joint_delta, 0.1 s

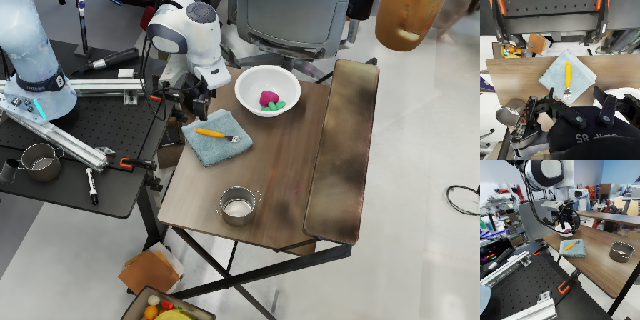R joints 39 13 -30 -142 14 153 -3, 471 62 145, 0 1 -100, 0 100 1, 87. Camera 791 -800 1220, -14 55 -83, 96 26 1

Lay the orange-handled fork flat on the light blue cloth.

R500502501503501500499500
